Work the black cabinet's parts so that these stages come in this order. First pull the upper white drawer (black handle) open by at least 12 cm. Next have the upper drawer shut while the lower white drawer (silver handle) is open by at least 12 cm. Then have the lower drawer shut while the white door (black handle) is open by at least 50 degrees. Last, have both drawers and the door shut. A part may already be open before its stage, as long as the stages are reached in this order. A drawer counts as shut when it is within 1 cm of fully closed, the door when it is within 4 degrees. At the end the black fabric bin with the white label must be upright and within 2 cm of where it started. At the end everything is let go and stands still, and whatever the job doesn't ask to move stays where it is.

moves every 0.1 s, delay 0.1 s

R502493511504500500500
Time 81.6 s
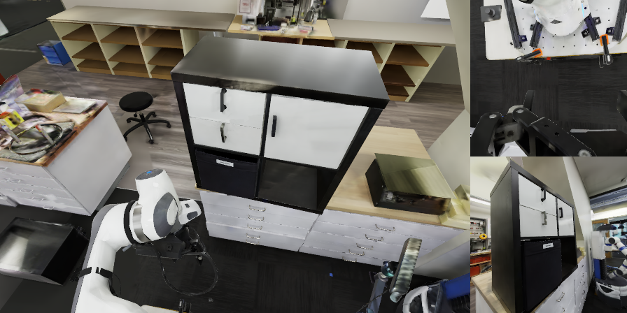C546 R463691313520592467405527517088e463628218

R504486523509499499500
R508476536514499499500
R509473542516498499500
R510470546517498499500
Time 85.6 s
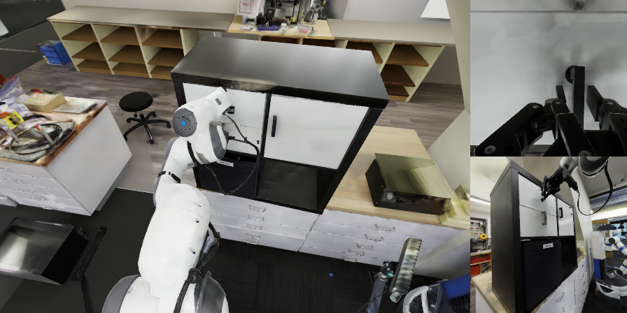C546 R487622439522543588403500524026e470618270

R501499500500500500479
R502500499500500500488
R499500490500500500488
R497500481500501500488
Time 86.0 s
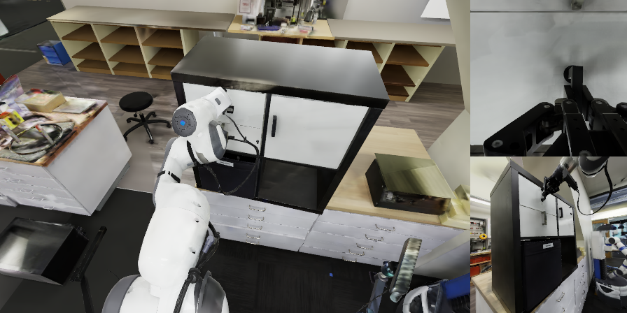C546 R486621439522543588403500524013e470618269

R495500471
R494500469
R494500470
R494500471
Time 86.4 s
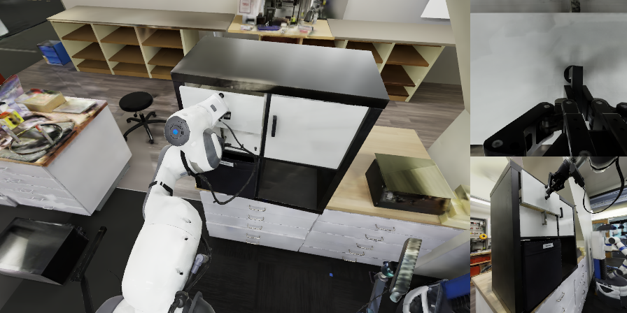C546 R484621429523543587403500525013e467617260

R494500471
R494500471
R497500482
R497500484
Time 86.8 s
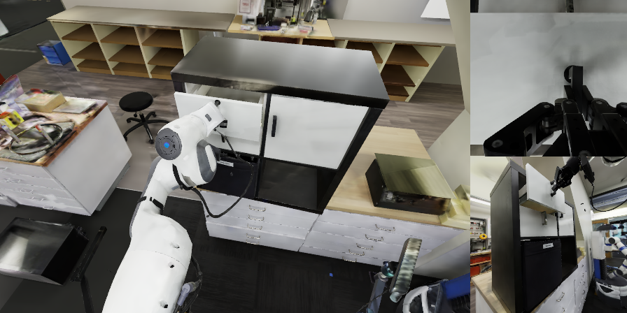C546 R481621418523543587403500525013e464618249

R498499485
R497500481
R498500485
R499500490
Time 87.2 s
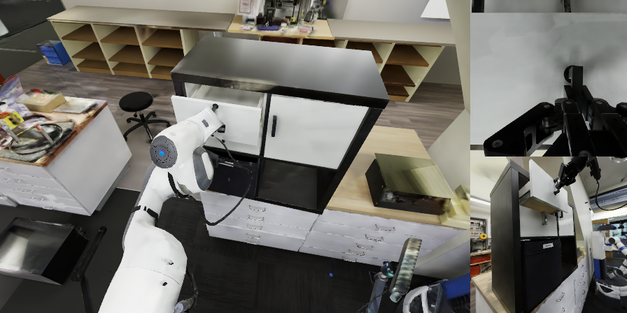C546 R480621412522543587403500525013e463619244

R499499492
R499500490
R499500490
R499500491
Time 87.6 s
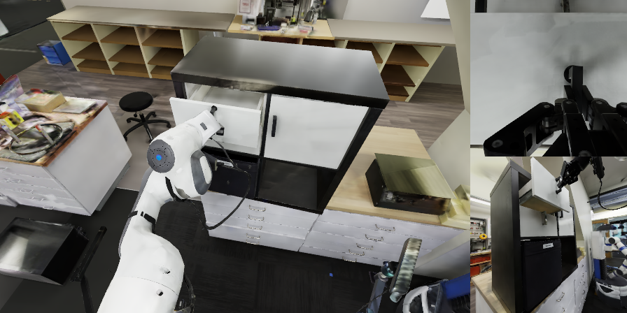C546 R479621409522543587403500525013e462619241

R499500491
R499500492
R500500495
R501499498
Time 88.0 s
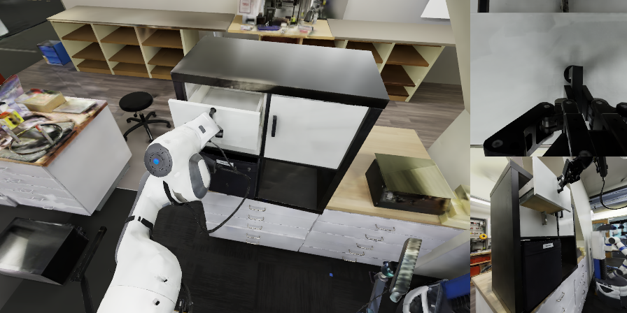C546 R479621407522543587403500525013e462620238

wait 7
R503500509
R506500519
R509499530
R510499534
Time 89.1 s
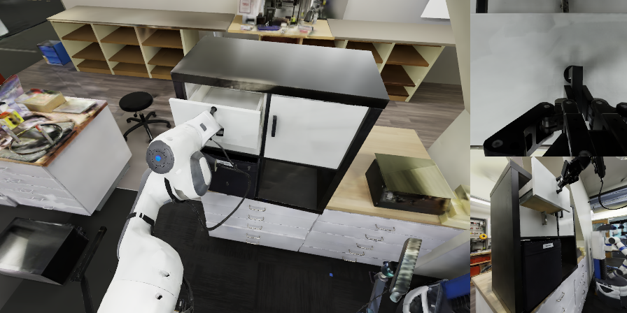C546 R480621411522544587403500525013e462619241

R509499532
R509500530
R509500531
R509500531
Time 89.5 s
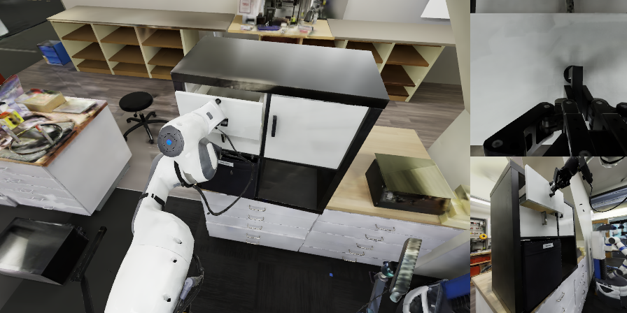C546 R482621422522544587403500525013e465617253

R506500520
R506500517
R506500516
R507500520
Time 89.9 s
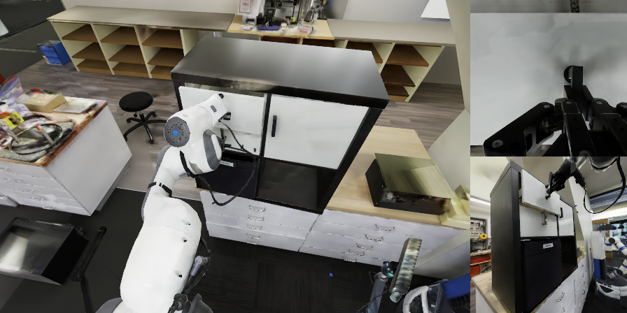C546 R484621430522544587403500525013e467617261

R505500515
R504500510
R504500509
R505500512
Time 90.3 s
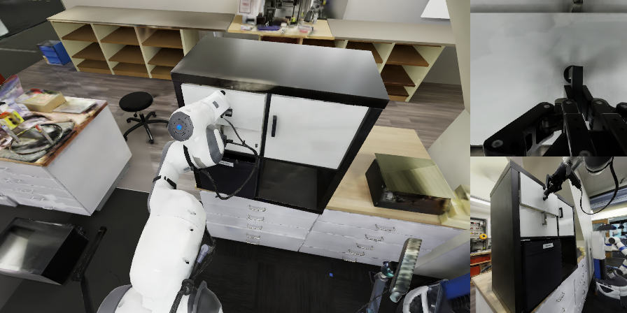C546 R485621435522543587403500525013e469618266

R505500512
R504500510
R503500507
R503500506
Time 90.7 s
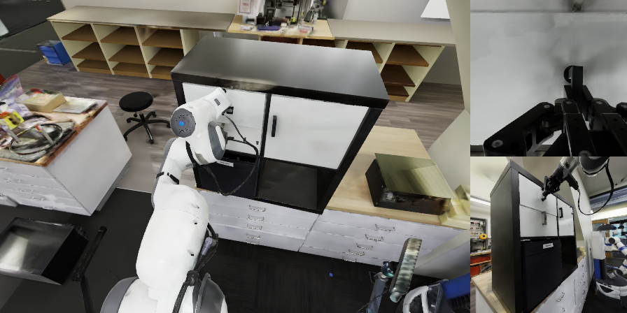C546 R486621438522543587403500524013e470618269

R503500506
R503500506501500500530
R503500505501500500530
R503500504501500500529
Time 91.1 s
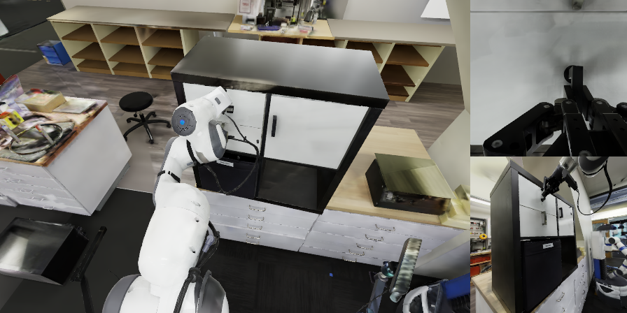C546 R487621439522543587403500525017e471618270

R498502504500500500520
R496503503500499500512
R498502502
hold
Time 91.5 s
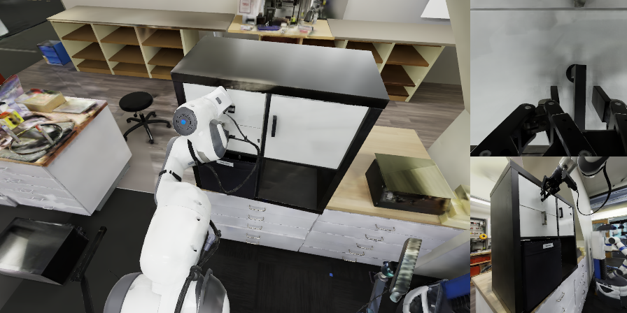C546 R487621440522543588403500525042e471618271

hold
hold
R497509493
R496517486
R495524481
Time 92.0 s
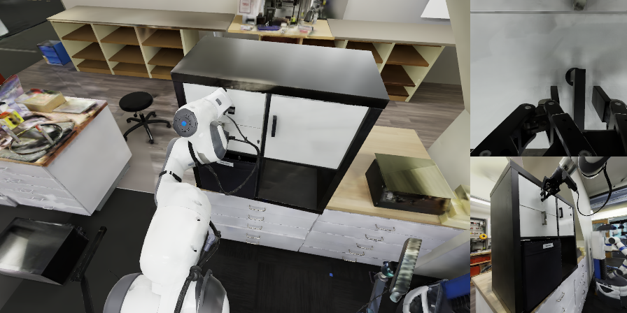C546 R487624439522543588403500524042e470618270

R497525482
R497527488
R497529492
R498529496
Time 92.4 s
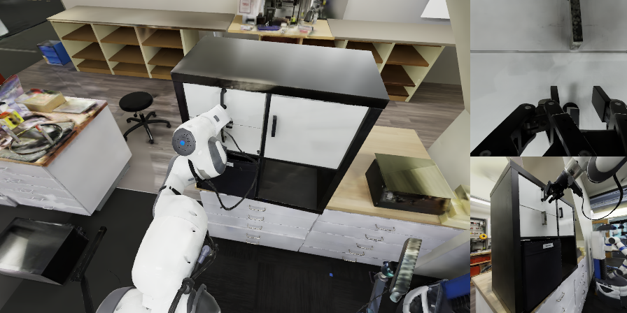C546 R485635433522543588403500524042e468618264

R498529498
R500529501
R500528504
R501517504
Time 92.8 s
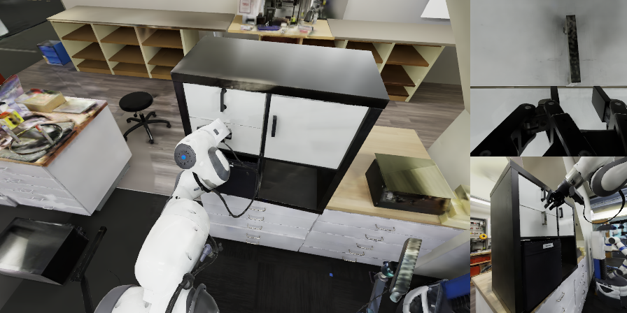C546 R484647433522543587403500524042e468618265

R501512505
R500512505
R501516507
R502511506
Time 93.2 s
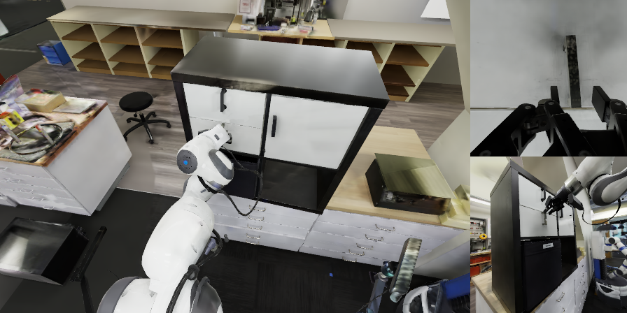C546 R484654435522543587403500524042e469618268

R502506505
R500505504
R501506505
R502506505
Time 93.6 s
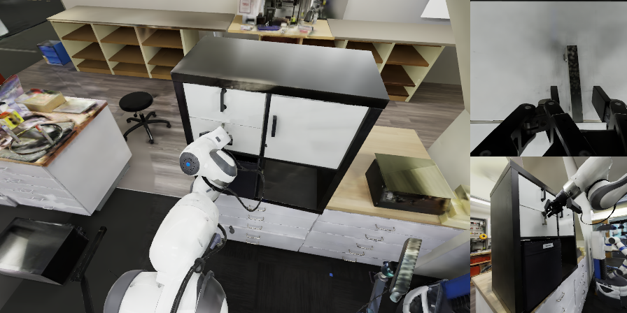C546 R485657437522543588403500524042e470618271

R502505505
R502505505
R501503503
hold
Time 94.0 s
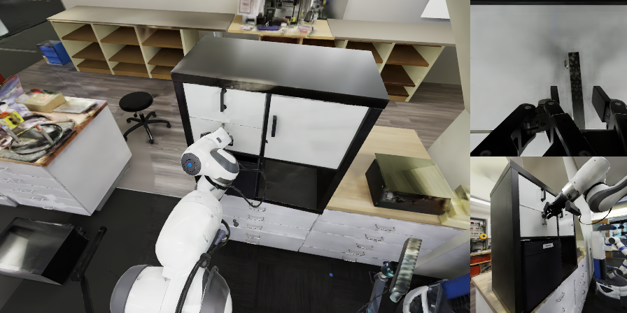C546 R485659438522543588403500524042e472619274

hold
hold
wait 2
R500500501500501500460
R500500502500501500460
